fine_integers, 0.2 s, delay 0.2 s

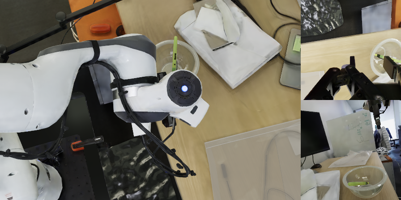R 408 79 272, -2 31 -95, 9 95 31, 53. Camera 261 -307 1297, 11 36 -93, 96 -29 0
40751,7875,27154,-1316,-30667,-4894,5345

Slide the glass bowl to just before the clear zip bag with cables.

49359,15197,17575,-109,-30843,-5278,5205
